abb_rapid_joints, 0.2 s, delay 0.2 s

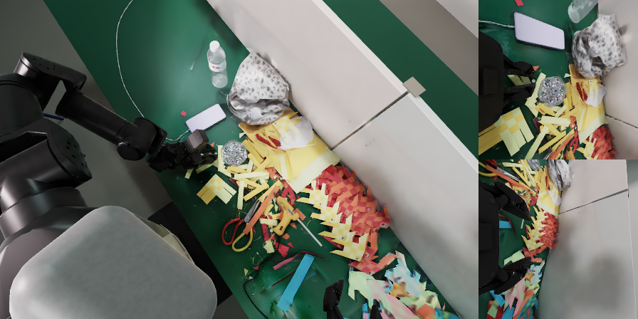R joints 18 -8 -27 -153 18 71 60, 381 -333 241, 78 23 -58, 28 -96 -1, 92. L joints 1 72 -57 -125 72 4 44, 301 248 13, 60 -9 -80, -14 -99 1, 15. Camera 233 -11 940, 14 19 -97, 81 -58 0
T_ROB_R: MoveAbsJ [17.6,-8.0,-27.3,-152.6,18.0,71.4,60.3], vmax, fine, tool0;
T_ROB_R: g_MoveTo 92.4;
T_ROB_L: MoveAbsJ [0.8,72.3,-56.8,-124.7,72.5,4.0,44.3], vmax, fine, tool0;
T_ROB_L: g_MoveTo 15.3;

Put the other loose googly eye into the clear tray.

T_ROB_L: MoveAbsJ [0.9,72.0,-56.9,-124.2,72.4,4.1,44.2], vmax, fine, tool0;
T_ROB_L: g_MoveTo 13.0;
